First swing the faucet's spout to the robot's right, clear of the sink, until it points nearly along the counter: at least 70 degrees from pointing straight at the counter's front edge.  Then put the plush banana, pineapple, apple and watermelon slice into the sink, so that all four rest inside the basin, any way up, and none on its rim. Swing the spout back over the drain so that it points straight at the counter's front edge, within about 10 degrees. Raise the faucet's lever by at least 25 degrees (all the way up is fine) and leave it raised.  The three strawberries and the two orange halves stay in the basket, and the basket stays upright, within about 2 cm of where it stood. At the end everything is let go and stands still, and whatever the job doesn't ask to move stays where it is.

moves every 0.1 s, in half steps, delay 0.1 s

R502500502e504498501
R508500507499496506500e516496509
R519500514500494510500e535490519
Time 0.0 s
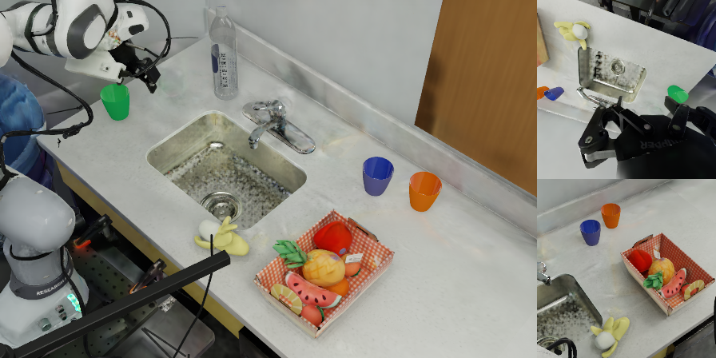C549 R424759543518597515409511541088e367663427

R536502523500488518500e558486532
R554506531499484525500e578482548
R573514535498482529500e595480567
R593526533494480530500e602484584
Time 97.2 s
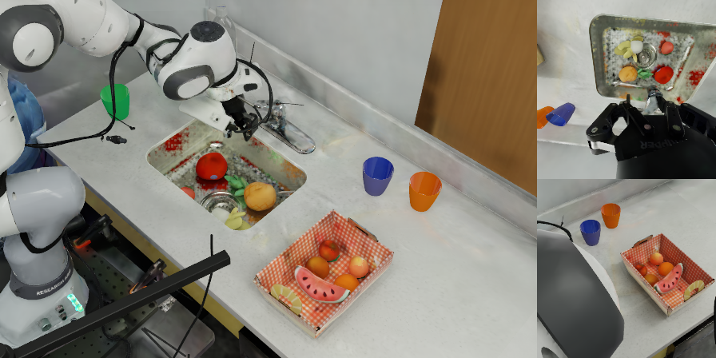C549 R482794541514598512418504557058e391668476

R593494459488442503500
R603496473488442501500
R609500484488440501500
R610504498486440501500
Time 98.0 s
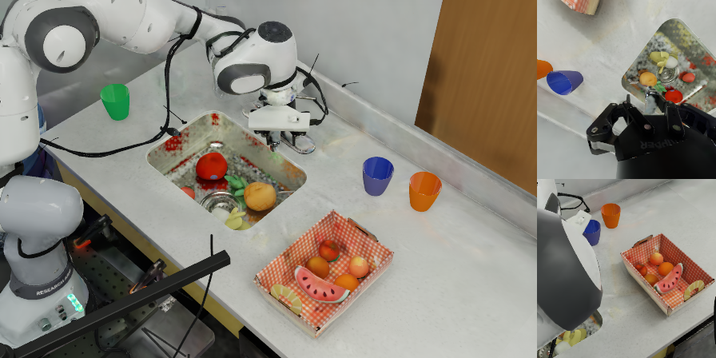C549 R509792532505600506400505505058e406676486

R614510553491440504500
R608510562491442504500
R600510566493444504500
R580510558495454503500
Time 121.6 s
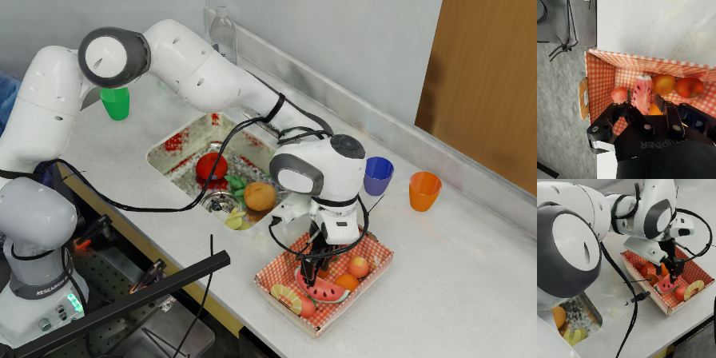C549 R525809448486597482554522581055e429695491

R510548490501492496500
R510532492501492496500
R511520495501494496500
R512512497503494495500
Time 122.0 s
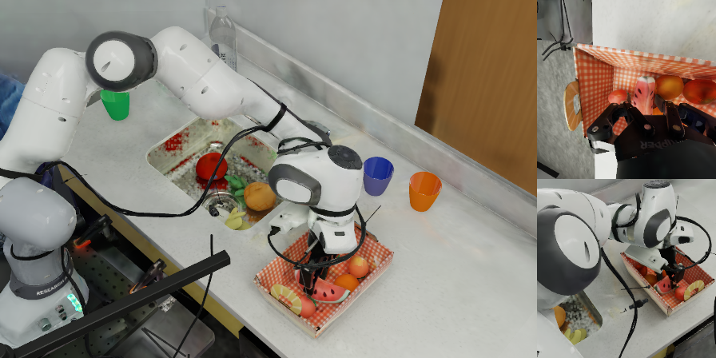C549 R525815446487597481553523581055e431697492

R510510500503494495500
R510510500503494497500
R510510500503492497500
R508508500503494497500
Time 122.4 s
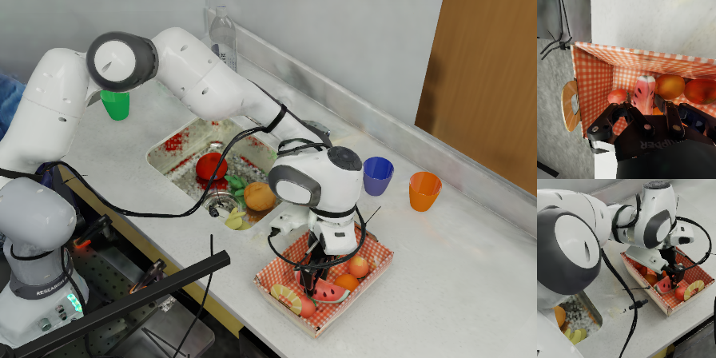C549 R525815446487597481553522582055e431698492

R506504501
hold
R499498504
R499496506
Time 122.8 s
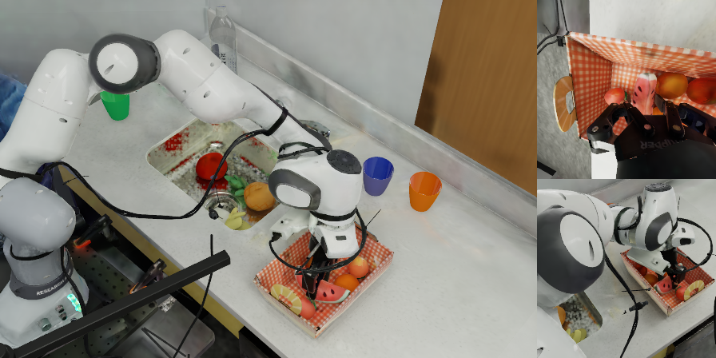C549 R526817445489598482551522583055e432698491

R499496504
R499496504
R498496502
hold
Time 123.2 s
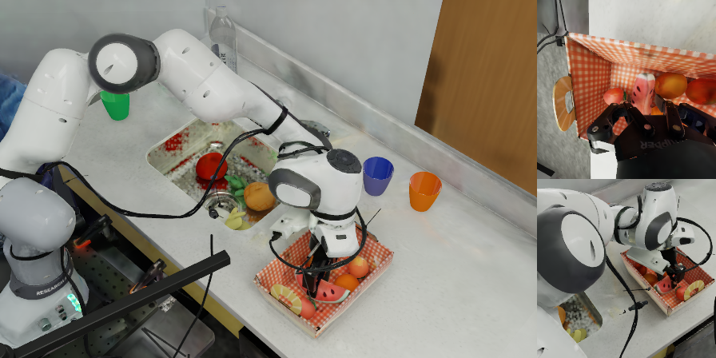C549 R527816446489598482551521583055e432697491

R496500499
R496502499
R496502499
hold
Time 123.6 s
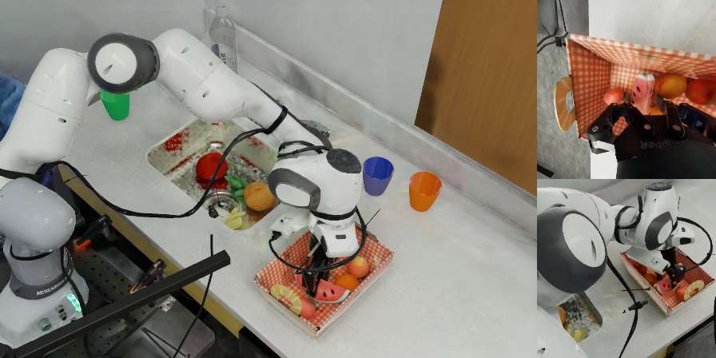C549 R526816446489598483551520583055e432697491

hold
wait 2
R500498498498500500460
R500498498498500500460
R500498498498500500460
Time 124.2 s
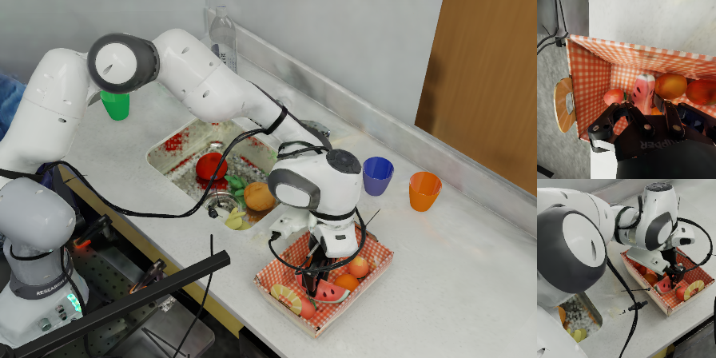C549 R526816446489598483551520583046e432697491

R500498498498500500460
R500498498498500500465
R500498498498500500465
R500484498498500500465
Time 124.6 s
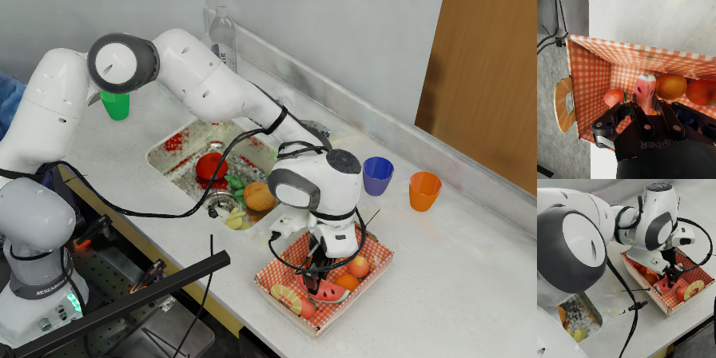C549 R526816446489598483551520583035e432697491

R500470498
R500440498
R498414500
R493376504
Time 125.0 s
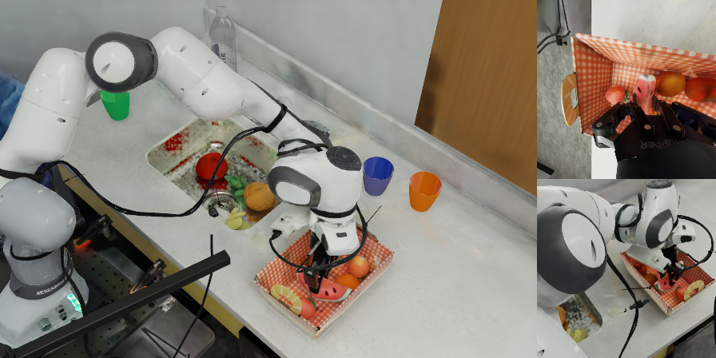C549 R527813446490598482551521584035e430695490

R489346506500500502490
R478328521500494502490
R467322538500490502490
R438364583503486505490
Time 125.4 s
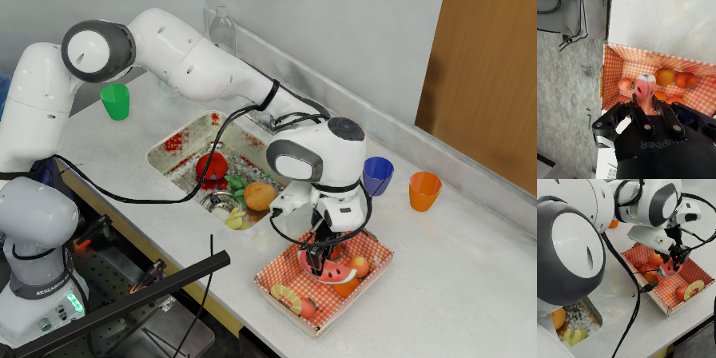C549 R527792445491598480547522585035e423687489

R416410621506484507490
R395458648506482509490
R387484658505484511490
R384496654504484509490
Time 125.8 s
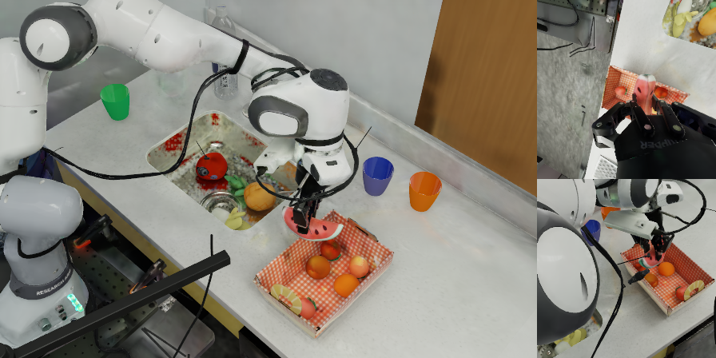C549 R517778462491598482537520591035e409678487

R389498649504484507490
R390498643504486507490
R392498642503486505490
R394496642503486505490
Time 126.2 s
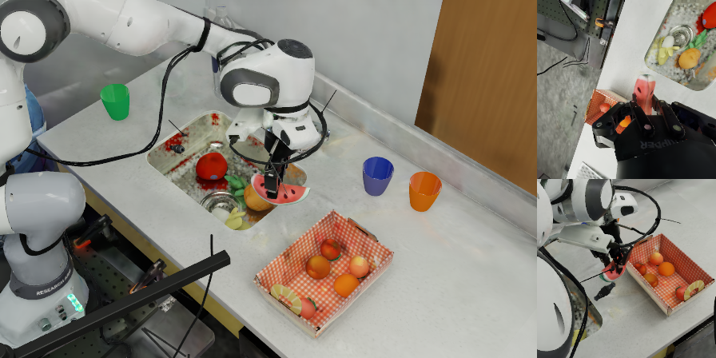C549 R501780486488598483526520595035e395674488

R394496644503486503490
R397496645503488503490
R397496647505488505490
R398496649507488505490e453500500
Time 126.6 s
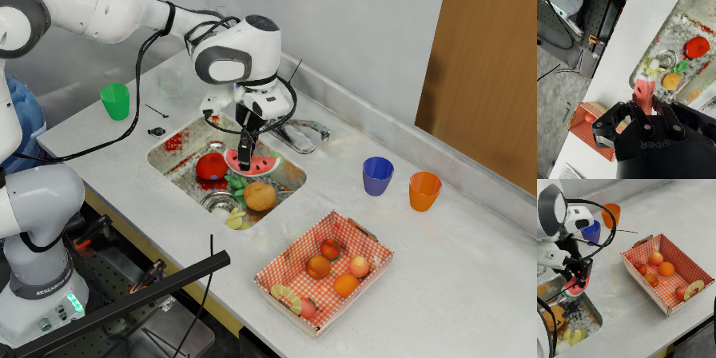C549 R485782508488598482515520597035e385673488

R400498651507488505490
R399498655507488505490
R400498659507488505490
R402510659506486507490
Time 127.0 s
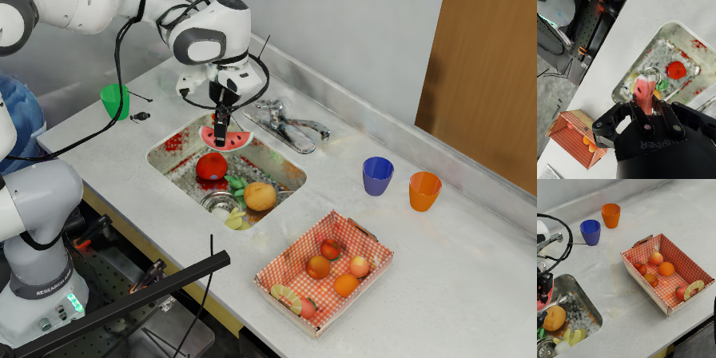C549 R471785527488598483506518598035e379673488

R403522654506484507490
R419566618503484505490
R440606583501486504490
R472648539500488502490
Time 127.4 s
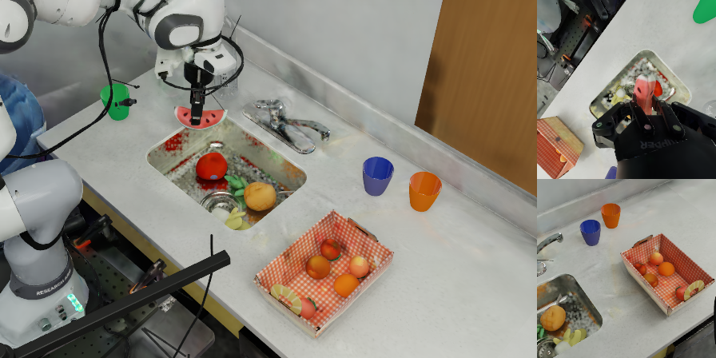C549 R452791550485598485493514599035e376676492

R494674510500488500490
R503686485500492498490
R503690475
R501682475
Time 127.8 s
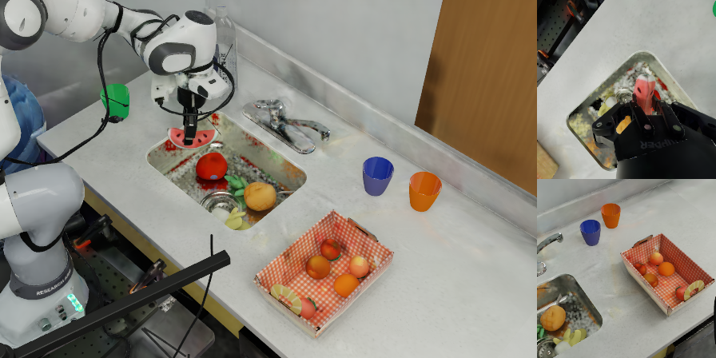C549 R446814552484598485487513598034e375685502

R499674478
R502650483
R505630487
R510604490
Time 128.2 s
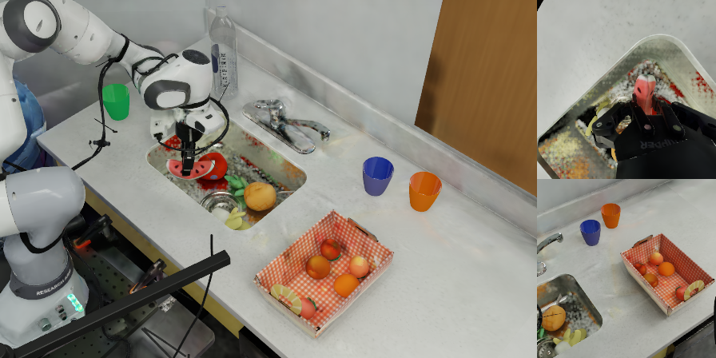C549 R443838548484597484486514598034e376696511

R512588497e518558535
R515570501
R515558503
R517540504
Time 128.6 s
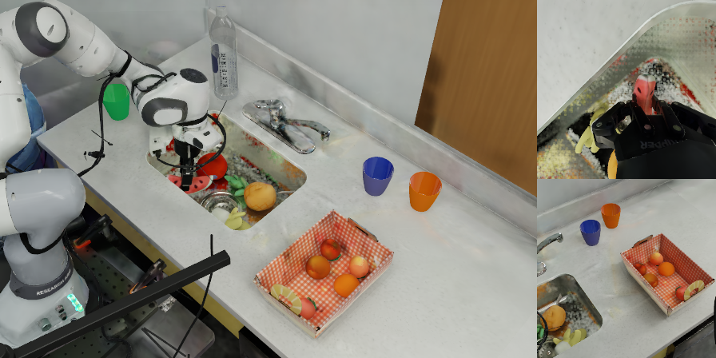C549 R441849546485597483486514598034e377702515

R517530504
R518522506
R517520504
R517518504
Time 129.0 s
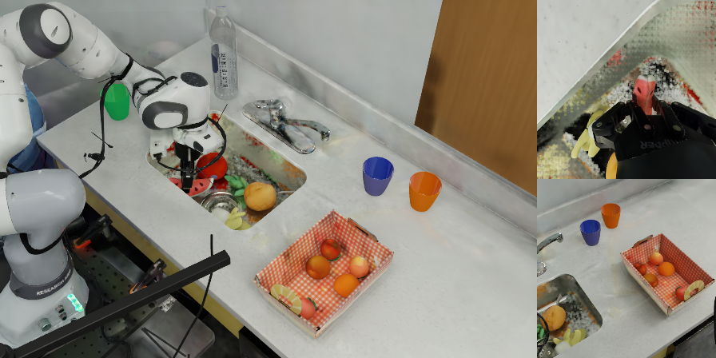C549 R441851546485597484486514598034e378704516

R517520502
R516518500
R512514499
R506508501
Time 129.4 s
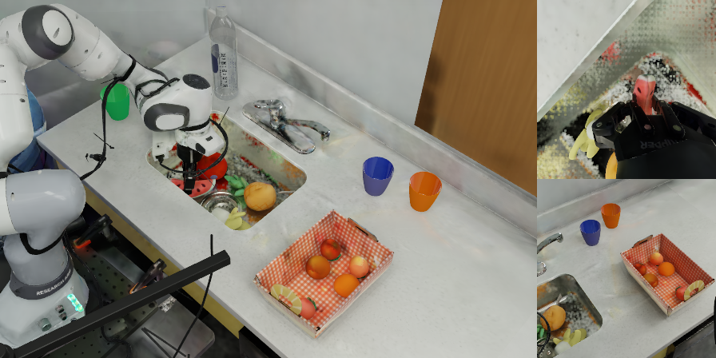C549 R443853547485598485487513598034e378705517

hold
R497498503
R497496503
R498496500
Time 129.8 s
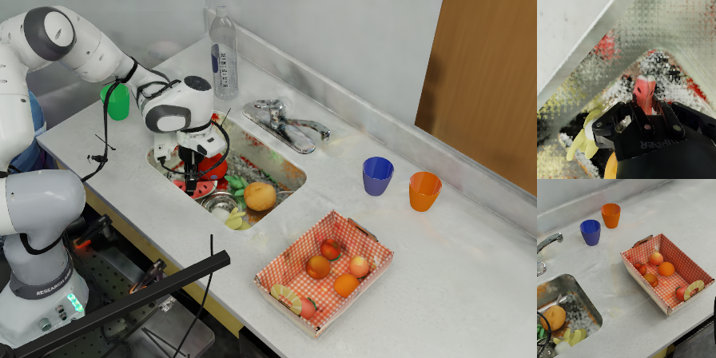C549 R444854547485598484486514598034e379707518

R498496498
R498496498
R498496498
R498496498
R498496498
R498496498
R498496498500500500528
R498494498500500500528
R498494498500500500528
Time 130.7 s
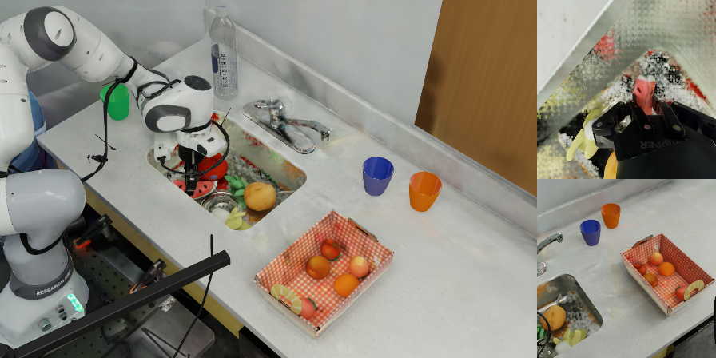C549 R444854547486598485486514598039e379707518

R498494498500500500519
R498496498500500500510
R497496497
R499498496
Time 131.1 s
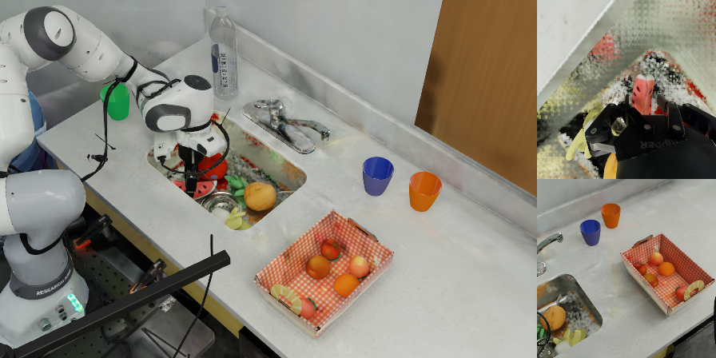C549 R444854547485598485486513598062e379706517

R499498496
hold
hold
hold
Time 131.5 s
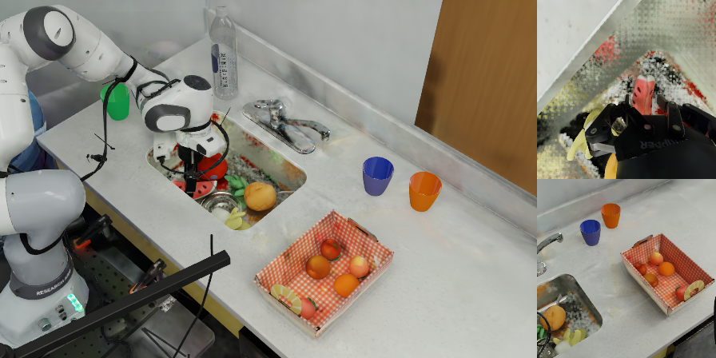C549 R443854547485598485487513598062e379706517

R504486501500500500513
R507472503500500500513
R510432510500500500509
R513396513
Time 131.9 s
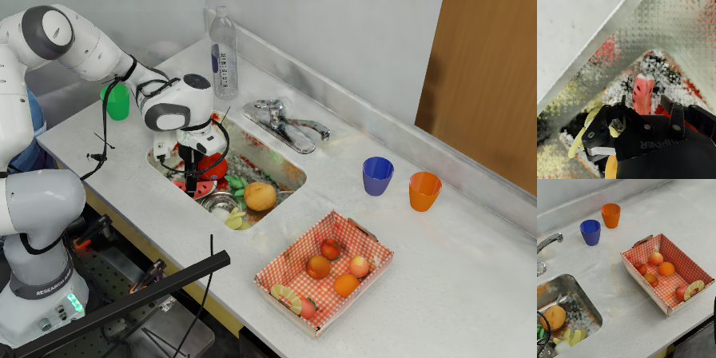C549 R444852547486598485486513598075e378704516

R512354518
R509326521497502505500
R509312521497504507500
R507308521497504507500
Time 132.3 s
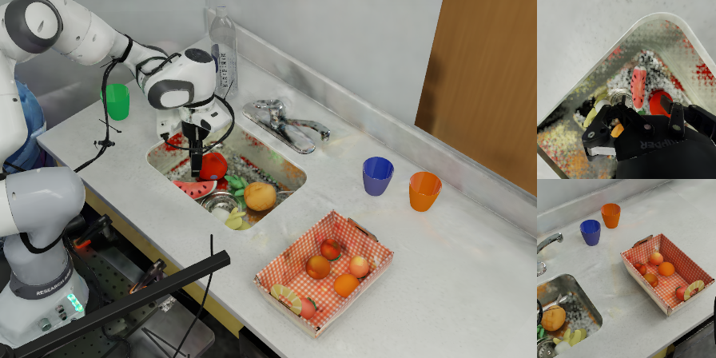C549 R449832551489598486485513598075e376695510

R505310515499482506500
R503310514501456506500
R505310513505436505500
R507308513508422507500
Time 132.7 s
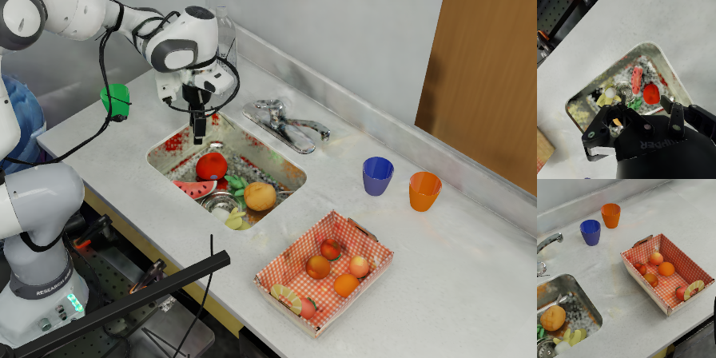C549 R452805554490598485473511596075e376682498

R530324506508414508500
R553340499510408508500
R596378489510406506500
R629408480509406504500
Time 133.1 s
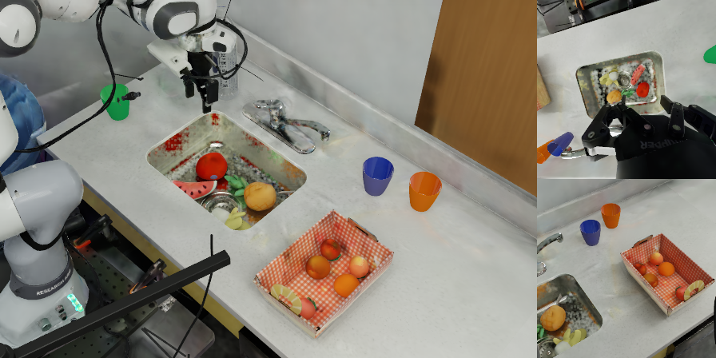C549 R457781555494599487435506575075e380672486

R658440474507408503500
R676464472504410501500
R685478474504410501500
R690490479502410500500
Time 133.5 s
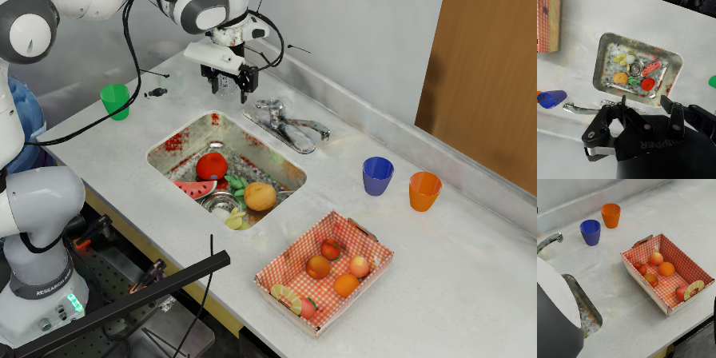C549 R475773551497600493410500543075e388670483

R691498485502412500500
R690506489502412500500
R683512493500414502500
R677516494500416502500
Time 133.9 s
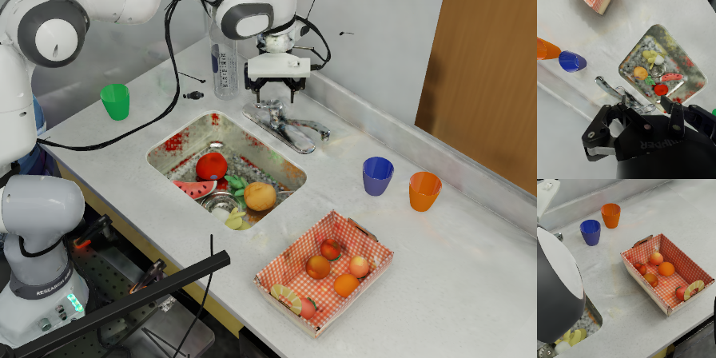C549 R506770544501600499400501495075e403677488

R646526501499430504500
R616538507499442504500
R573546517497462505500
R544548521497478505500
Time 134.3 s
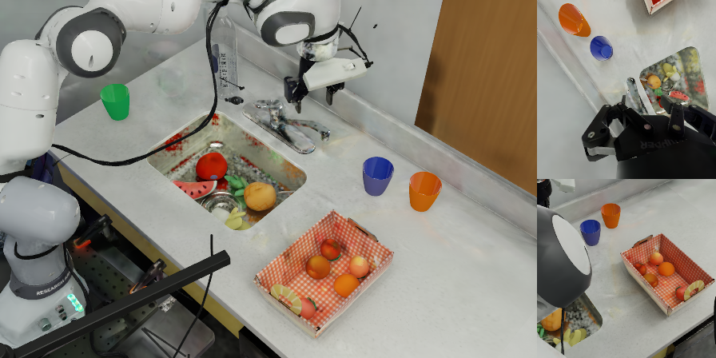C549 R527771540502600501407502463075e416685492

R521538522497488505500
R511526520497492505500
R506518517499494504500
R505514513499496504500
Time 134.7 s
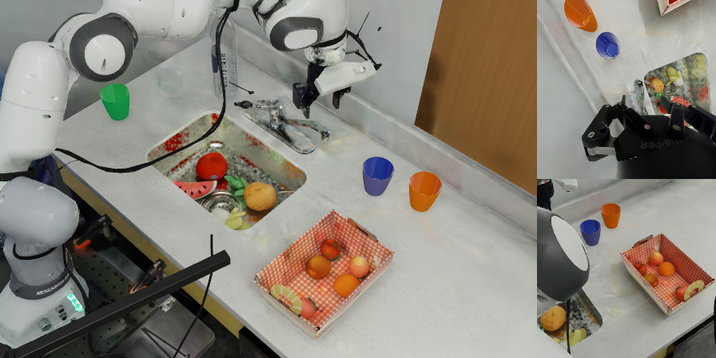C549 R530775541502600500410502457075e420690494

R505514511
R505514511
R506512511
R506508509
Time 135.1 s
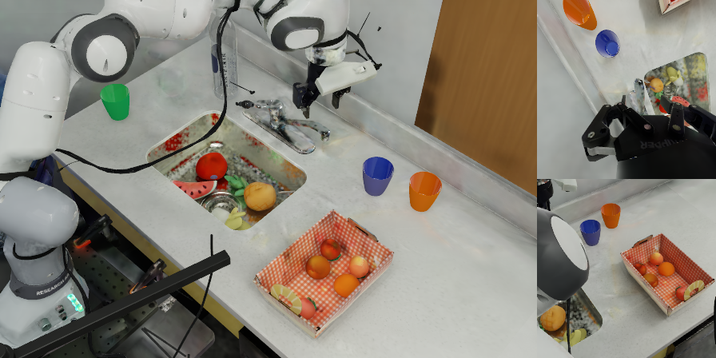C549 R530776542501600500410501456075e421690494

R505504505
R503500503
hold
R498496500
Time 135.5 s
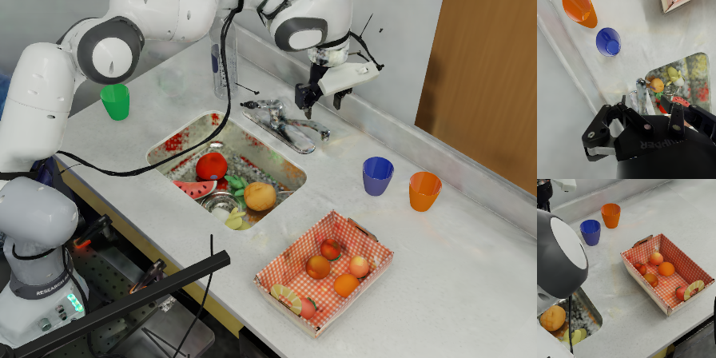C549 R531777543500600499410500455075e422693495

R498496498
R498498498
R498498498
R496498499
R496498499
R496498499
R496498499
R496510499500500502483
R496524499500500502483
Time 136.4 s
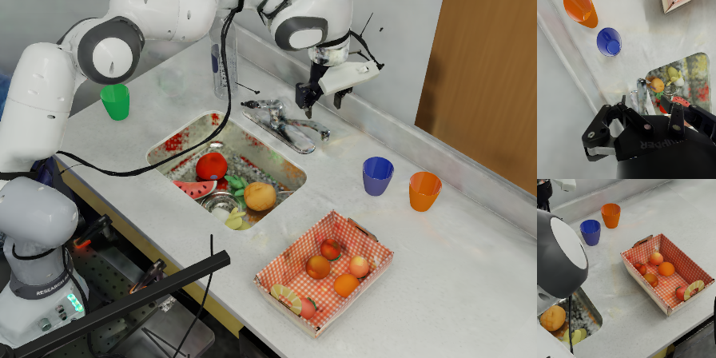C549 R531777543500600500410500455075e423693495

R498550498500500500487
R500574498
R503588497
R508594498
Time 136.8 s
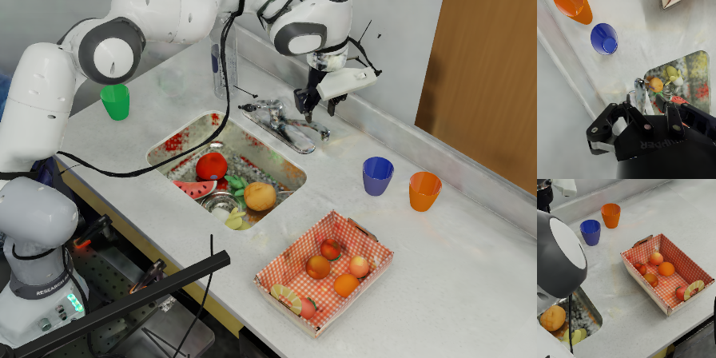C549 R529782543498600500410498456058e423693496

R498572490503508493500
R490548484503516493500
R474522475505524493500
R459506470504532491500
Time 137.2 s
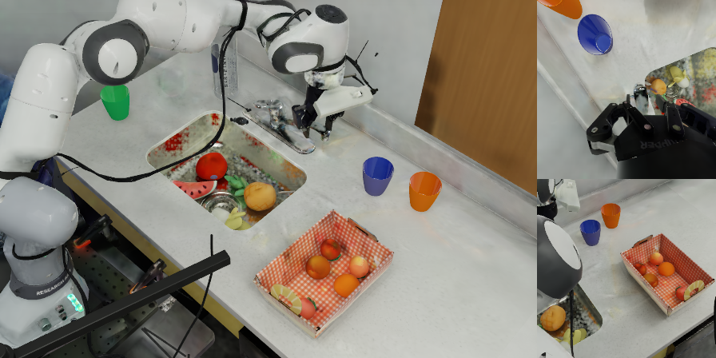C549 R529793542498600500409498459058e422695497

R433496466506544490500
R409490460508552490500
R391492460510556492500
R379494463513560493500
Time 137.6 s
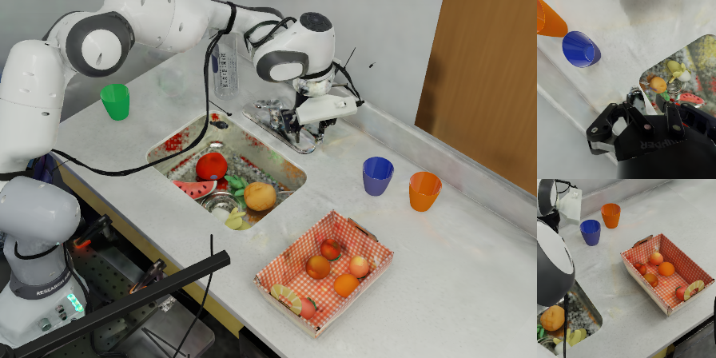C549 R522794538502600501403502477058e415689496

R373494473513560493500
R371496479515562495500
R371496491515560495500
R373496499515560495500
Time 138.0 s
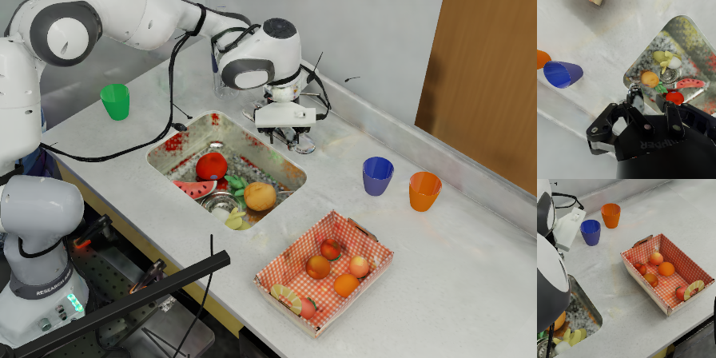C549 R507794535506600505400505506058e403679491

R377496511516560497500
R381496518516558497500
R389496526516558497500
R395494535516558497500
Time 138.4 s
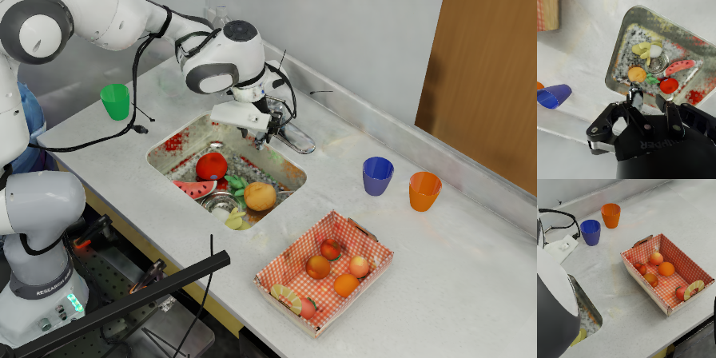C549 R490794539509599510407505536058e392672485

R410494538514554497500
R423496541514550497500
R447496530512538497500e481484469
R465494520509528496500e491488475
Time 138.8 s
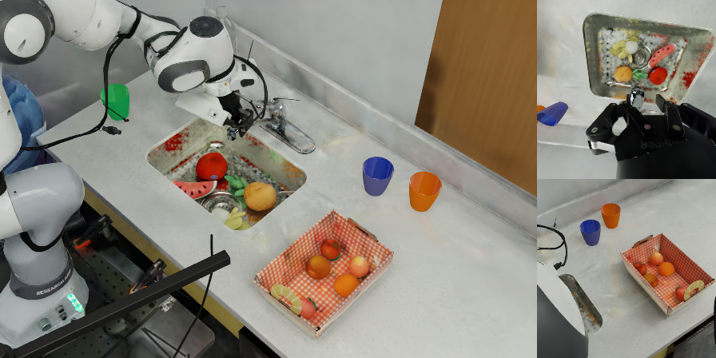C549 R477794545511599513418502557058e386669481

R485492507505518497500
R496490499505510497500
R503490497503506495500
R503490497503504495500
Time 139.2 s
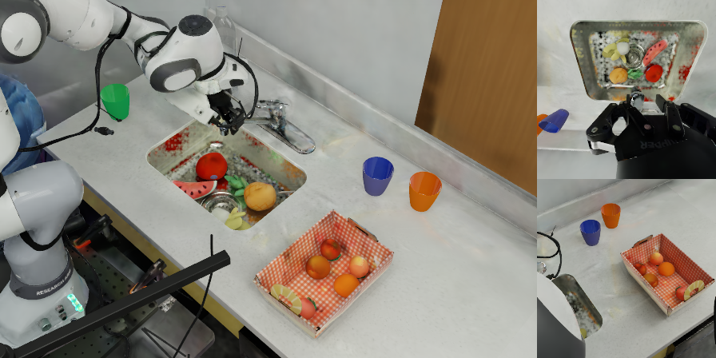C549 R473794548512598514424500566058e384669480

R503490497503502495500
R503490497503502495500
R502492498
R500496498
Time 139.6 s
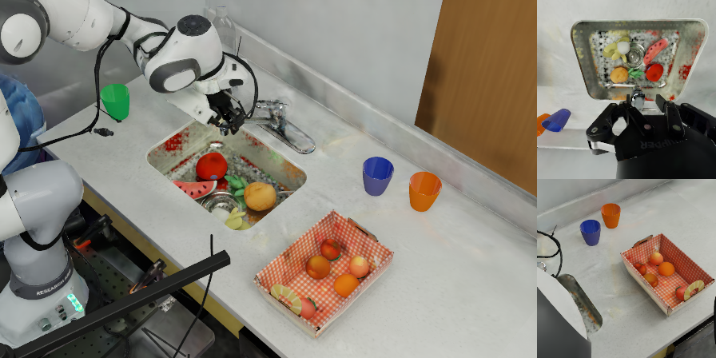C549 R473793548513598514425501566058e384668479

hold
hold
hold
hold
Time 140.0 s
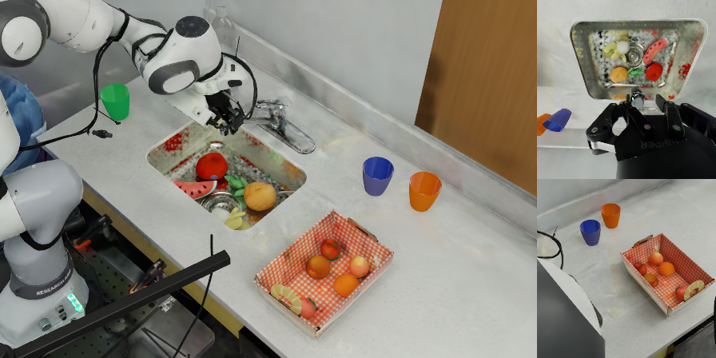C549 R473793548514598515425500567058e385667477

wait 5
R514500507501500496500
R524500515503500493500
R546500531510500488500
R563502544513498485500
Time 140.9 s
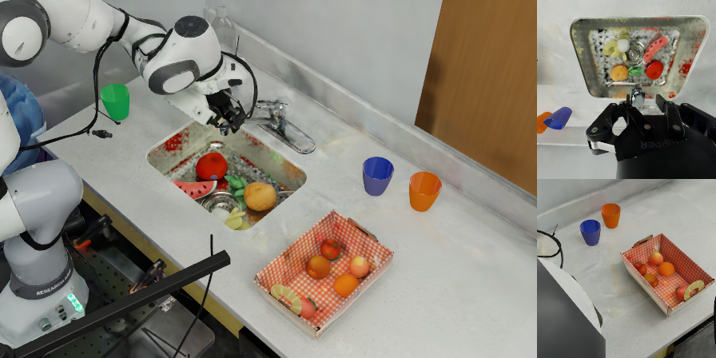C549 R474792549516597517426501567058e385668478

R579504550517498482500
R585508553516496480500
R585510551514496481500
R583514551514496481500
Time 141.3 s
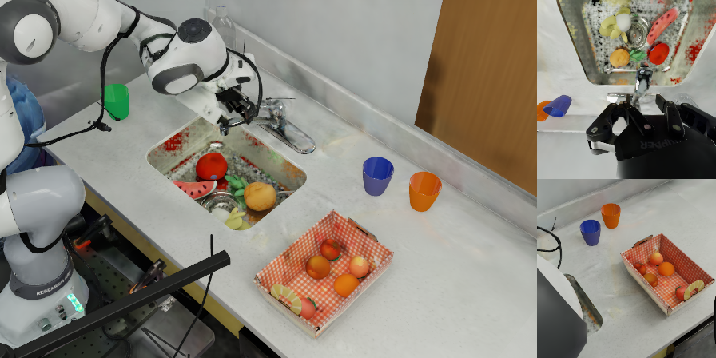C549 R483791556524593526426501567058e388670482

R567516543509496486500
R552518534506496490500
R533518521503496493500
R519518514
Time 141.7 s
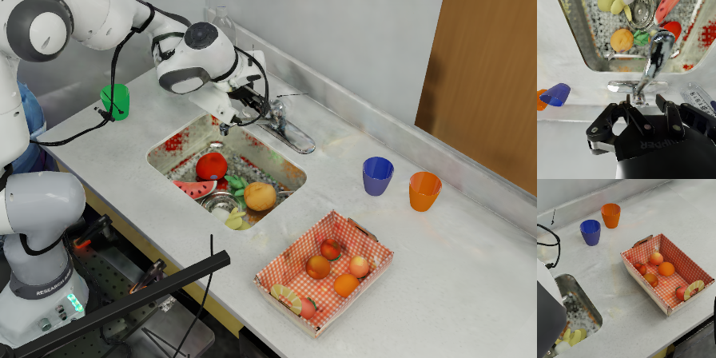C549 R492790561531590532426502567058e391673487

R512518510
R508516507
R507516505
R507516503
